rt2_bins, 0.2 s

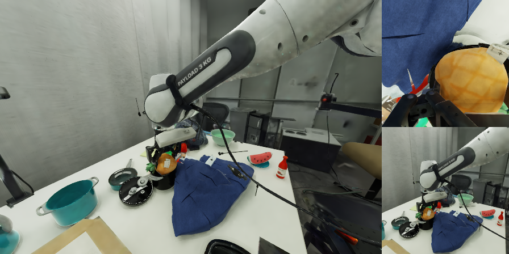R 752 50 97, 8 0 -100, 36 93 3, 73. Camera 429 357 410, 50 -80 -33, -85 -53 -1

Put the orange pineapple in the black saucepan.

0 128 128 123 128 128 127 159
